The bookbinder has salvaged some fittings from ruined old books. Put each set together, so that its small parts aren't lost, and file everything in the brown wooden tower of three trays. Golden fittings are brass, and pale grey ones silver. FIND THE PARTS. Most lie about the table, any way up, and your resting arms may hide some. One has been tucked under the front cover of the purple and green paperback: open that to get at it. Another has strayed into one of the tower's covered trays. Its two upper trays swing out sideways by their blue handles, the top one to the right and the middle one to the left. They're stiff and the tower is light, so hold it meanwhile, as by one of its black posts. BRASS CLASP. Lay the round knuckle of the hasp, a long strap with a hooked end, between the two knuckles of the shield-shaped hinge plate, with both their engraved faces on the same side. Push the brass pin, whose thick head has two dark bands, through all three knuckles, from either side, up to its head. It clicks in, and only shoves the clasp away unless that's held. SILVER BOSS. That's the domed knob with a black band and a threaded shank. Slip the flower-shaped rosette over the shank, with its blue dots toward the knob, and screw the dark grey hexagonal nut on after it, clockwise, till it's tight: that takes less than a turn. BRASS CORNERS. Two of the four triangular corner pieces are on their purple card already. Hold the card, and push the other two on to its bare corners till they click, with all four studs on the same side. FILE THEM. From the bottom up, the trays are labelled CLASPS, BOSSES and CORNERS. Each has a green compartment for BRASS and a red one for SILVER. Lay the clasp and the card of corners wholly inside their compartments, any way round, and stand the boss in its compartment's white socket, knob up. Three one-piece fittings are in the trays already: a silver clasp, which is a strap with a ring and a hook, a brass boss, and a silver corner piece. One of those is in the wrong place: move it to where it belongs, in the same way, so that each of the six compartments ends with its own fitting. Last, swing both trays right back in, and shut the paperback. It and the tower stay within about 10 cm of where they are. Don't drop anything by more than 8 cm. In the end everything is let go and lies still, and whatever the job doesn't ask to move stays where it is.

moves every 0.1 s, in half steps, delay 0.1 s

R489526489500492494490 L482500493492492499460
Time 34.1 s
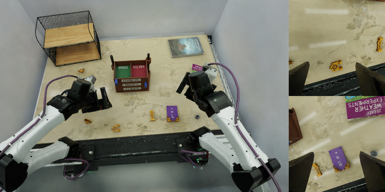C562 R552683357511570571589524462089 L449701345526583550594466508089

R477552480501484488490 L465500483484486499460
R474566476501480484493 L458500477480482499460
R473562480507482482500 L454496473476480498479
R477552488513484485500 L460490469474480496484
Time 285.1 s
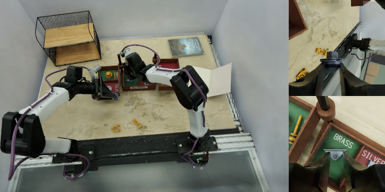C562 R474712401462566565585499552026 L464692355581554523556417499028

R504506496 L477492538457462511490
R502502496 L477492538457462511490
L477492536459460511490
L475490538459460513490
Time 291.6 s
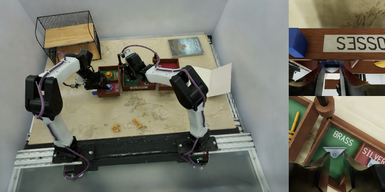C562 R474713401462568563585499552026 L446714376532595496493506600028

L500508498
L500506498
L500504498
hold
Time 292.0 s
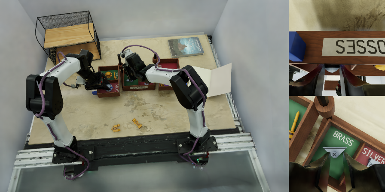C562 R474713401462567564585499552026 L446715376531595496493507599028

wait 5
R498516502 L500502498498500500490
R496534502502502500500 L500504498
R496548502 L500504498496500500514
R498566498 L500502498498500500514
R505582490494502494500 L500500498498500500513
R509584485493502491500
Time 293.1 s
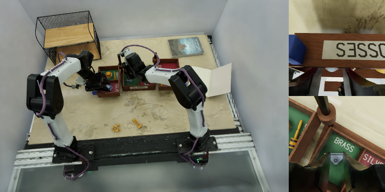C562 R472714403460564566585500552026 L446716376531595495493508599040

R511572483493502491500
R511560485494502494500
R511550485494502494500 L500468500
R511550485494502494500 L498438500
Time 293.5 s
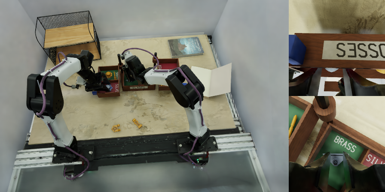C562 R472717403460563566585500552026 L446716376531595494493508599040

R511550483493502491500 L496410506506500498500
R513552483491502491500 L493392512512500499500
R513552481491502491500 L489398507514500497500
R513550481491502491500 L486386505518500497511
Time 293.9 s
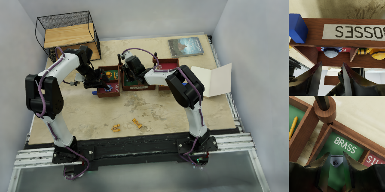C562 R472718403460563566585500552026 L446707377532595494493509599040

R513546483493502491500 L483378507524502498511
R509530489494502494500 L479374509526504498509
R506514494 L484378499528512502505
R506514494 L491384485526520506500
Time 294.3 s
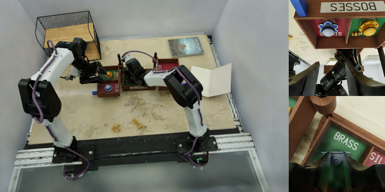C562 R473722402462565565586499551026 L444692379533594502493500600052

R506514494 L503408464521530514500
R506514494 L508428450518538523500
R506514494 L517446435514546529500
R506512494 L519454431514550533500
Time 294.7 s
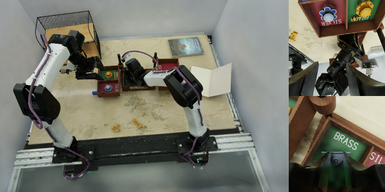C562 R473722402462565565586499551026 L447684375528596502508496600054

R506512494 L513460437514552533500
R506512494 L506462440516552531500
R506512494 L500466444518552527500
R506512494 L498470448518554523500
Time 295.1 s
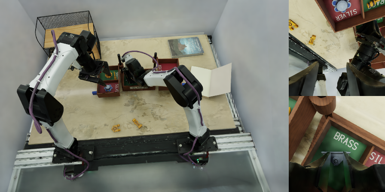C562 R473722402462565565586499551026 L453682365516599497534498594054

R506512494 L493474453519556517500
R506512494 L493480457517558513500
R506512494 L491488459517558511500
R506512494 L491494457515560511500
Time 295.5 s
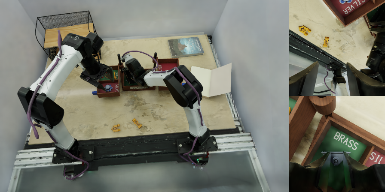C562 R473722402462565565586499551026 L455680359510599497557496582054

R506510494 L491498457513562509500
R506510494 L495496464516562507500
R504510494 L494498466516562507500
R506512494 L496498466518564507500
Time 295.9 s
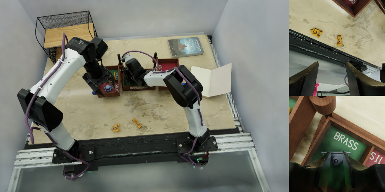C562 R473722402462565566586499551026 L457682352506600495577498564054

R506510494 L496498468518564505500
R506510494 L496498470518564505500
R506512494 L496498472518562503500
R506510494 L498498474518562503500
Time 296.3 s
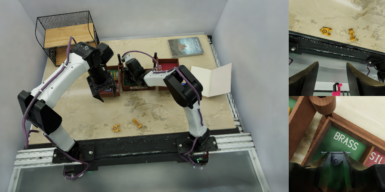C562 R473722402462565566586499551026 L458684345503600494592499539054

R506510494 L498498474518562503500
R506510494 L500498476518562503500
R506510494 L500500476518562503500
R504510494 L500502476518562503500
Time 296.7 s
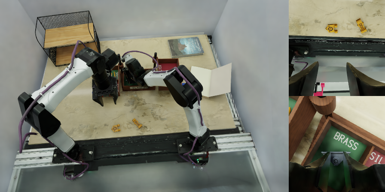C562 R473722402462565566586499551026 L460685338500600495599500511054

R506510494 L500502476518562501500
R506510494 L500500478518562501500
R506512494 L500500478518562499500
R506510494 L501502480518560499500
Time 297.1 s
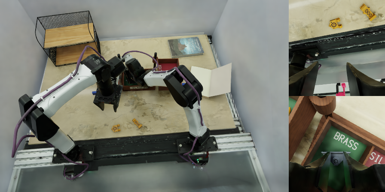C562 R473722402462565566586499551026 L462687331498600496598502482054

R504510494 L501508482518560497500
R506510494 L501514486518560495500
R506510494 L500524494521560491500
R506510494 L502532498523560488500
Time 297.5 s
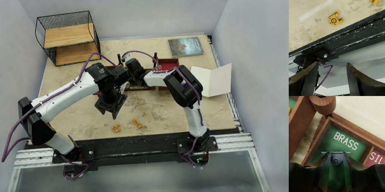C562 R473722402462565566586499551026 L462691324497600498590502456054

R504510494 L504542506525558482500
R506510494 L507548513526558478500
R506510494 L511554519526558474500
R506510494 L517556521526560472500
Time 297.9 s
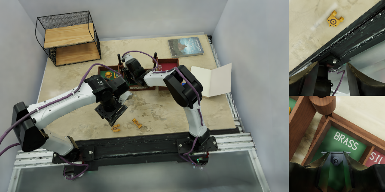C562 R473722402462565566586499551026 L460699320501600502576500435054

R506510494 L520558522526560470500
R506512494 L527556520524562468500
R506512494 L531550520525558466500
R506510494 L532542522522554468500
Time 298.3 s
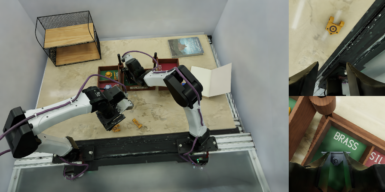C562 R473722402462565566586499551026 L458710318510599505556498417054

R506510494 L532532522520546469500
R506510494 L532514524518534473500
R506510494 L530510524518528475500
R506512494 L526506522518524477500
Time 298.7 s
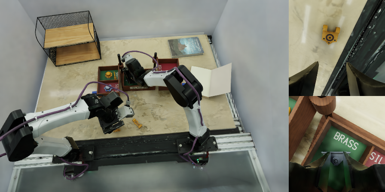C562 R473722402462565566586499551026 L459716318519598505540497409054

R506510494 L523508518516522479500
R506510494 L521508518513520481500
R506510494 L521508518513518483500
R506510494 L521508520513518483500
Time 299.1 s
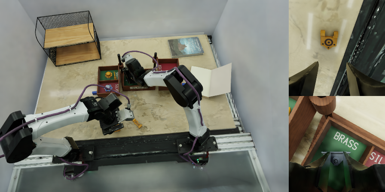C562 R473722402462565566586499551026 L460719317523597505532497405054

R506512494 L519506517513516483500
R506510494 L519500519513512483500
R506510494 L521492520511508485500
R506510494 L521488520511506487500
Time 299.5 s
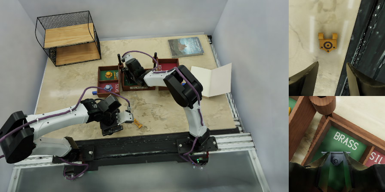C562 R473722402462565566586499551026 L460721317525597504527497404054

R506512494 L519488519511504487500
R506510494 L519488517511504487500
R506510494 L517488515509502489500
R506512494 L509494511505502492500
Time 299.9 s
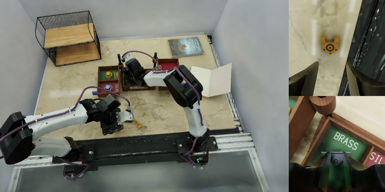C562 R473722402462565566586499551026 L462720319530595508525500403054

R506512494 L504500504
R506510494
R506510494
R506510494 L498502496
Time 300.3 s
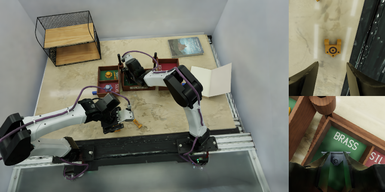C562 R473722402462565566586499551026 L462719320532594509525500403054

R506510494 L498502496
R506510494
R506510494 L498502498
R506512494 L496502498
R506510494
R506510494
R506510494
R506490494
R506470494
R510448495
R512426495496496496500
R512426497
R506428500
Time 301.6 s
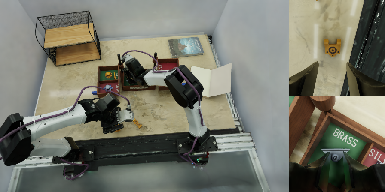C562 R475722399465570562586498551026 L462719319532594508525500403054

R493426510508496507500
R480414523515496513500
R480412523515496513500
R480412523515496513500
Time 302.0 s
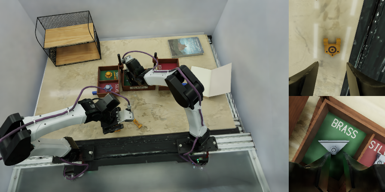C562 R477724397467574559586497552026 L462719319531595508525500403054

R480416523515496513500
R478420526517498515500
R480434527517498513500
R487462519511500509500
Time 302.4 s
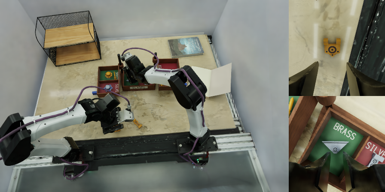C562 R475714399463570561585498553026 L462719319531595508525500403054

R493490514506500504500
R497504510
R499506508
R500508504
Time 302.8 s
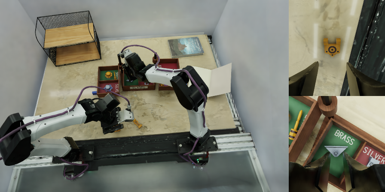C562 R474712400462567563585498553026 L462720319531595508525500403054

R498510502
R498512498
R500512498
R500514496
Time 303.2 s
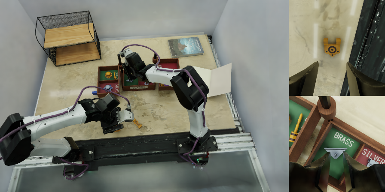C562 R474711401461567564585499553026 L462720319531595508525500403054

R500514496
R500514496
R500512498
R500508498
R500504498
hold
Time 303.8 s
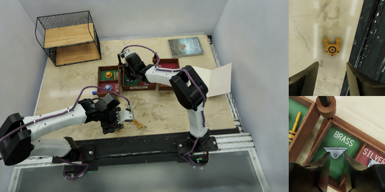C562 R474713401462567563585498553026 L462720319531595508525500403054

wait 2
R498514498500502500500
R494528498
R496530498500504502500
R500536498
R504536496
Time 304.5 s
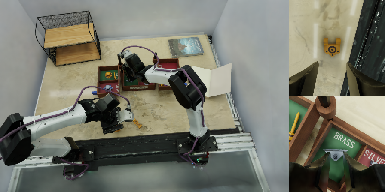C562 R473715402462567564585499553026 L462720319531595508525500403054

R504538494
R507538492
R509538491498506498500
R509534491
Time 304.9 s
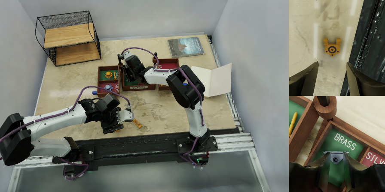C562 R473718402461566564585499552026 L462720319531595508525500403054

R509534491
R507534490
R509534489
R507530488
